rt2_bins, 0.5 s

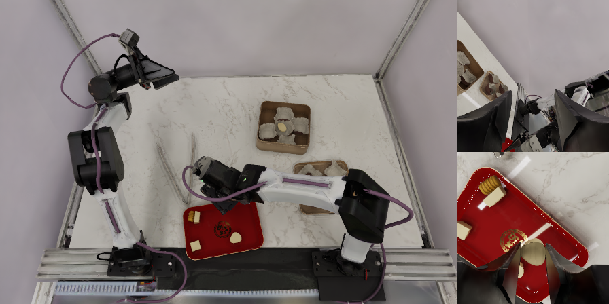R 163 63 96, 27 41 -87, 76 -65 -6, 29. L 443 194 353, 26 -95 18, -50 3 87, 51. Camera -160 11 969, 49 3 -87, 1 -100 -3

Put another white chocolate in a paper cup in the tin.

0 210 62 144 115 123 145 188 128 128 128 128 128 128 102
